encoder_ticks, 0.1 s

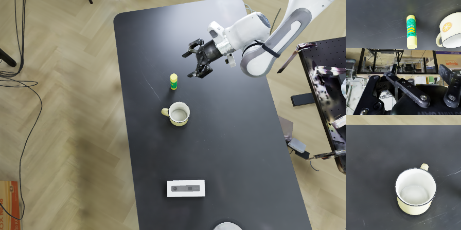R joints -55 49 42 -116 2 199 -42, 729 -191 191, 76 5 -65, -6 100 0, 84. Camera 857 301 1174, -4 -29 -96, -99 16 -1
1422,2600,2522,728,2076,4307,1572,84

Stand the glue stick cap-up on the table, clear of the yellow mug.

1423,2605,2522,732,2076,4307,1571,84
